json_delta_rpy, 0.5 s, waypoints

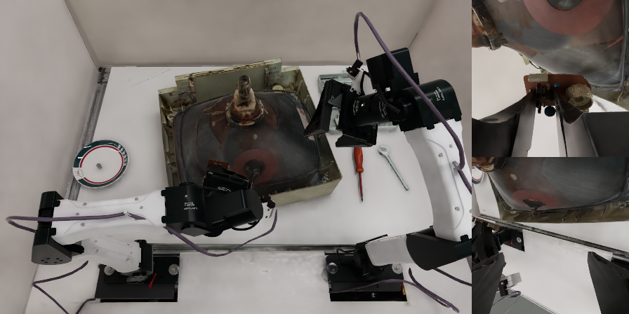R 225 -153 347, 37 48 -80, 2 -86 -50, 91. L 175 82 262, 78 -22 -58, -55 19 -81, 24. Camera -172 37 964, 48 1 -87, 0 -100 -1

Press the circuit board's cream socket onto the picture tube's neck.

{"right": {"position": {"x": -5.0, "y": 45.0, "z": -31.5}, "rotation": {"roll": 13.9, "pitch": 22.1, "yaw": 7.0}}, "left": {"position": {"x": 3.3, "y": -108.3, "z": 22.6}, "rotation": {"roll": 17.1, "pitch": -18.5, "yaw": -13.9}, "grip": 0.00}}
